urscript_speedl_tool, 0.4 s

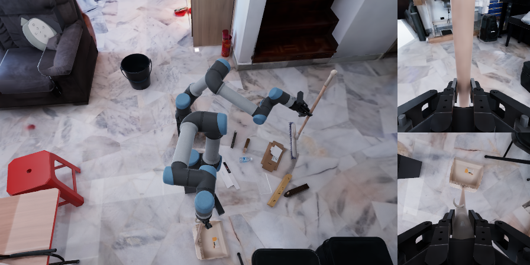R 22 1202 275, 0 100 1, 43 0 -90, 23. L 721 1250 951, 88 43 -21, -25 4 -97, 18. Camera 1971, 0 84 54, 100 0 0

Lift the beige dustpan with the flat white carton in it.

speedl(in_tool([0.003, 0.001, 0.001, 0.00, 0.00, -0.01]), a=5) # right
rq_move(255) # right
speedl(in_tool([0.000, 0.000, 0.000, 0.00, 0.00, 0.00]), a=5) # left
rq_move(255) # left
